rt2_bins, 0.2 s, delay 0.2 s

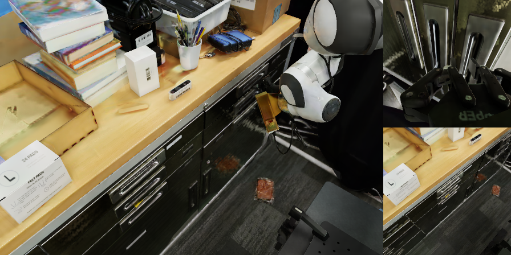R 578 -437 222, 83 -31 -47, 50 2 86, 25. Camera 165 355 935, 47 -50 -73, -73 -69 0

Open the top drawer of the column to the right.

0 137 128 125 128 128 128 179
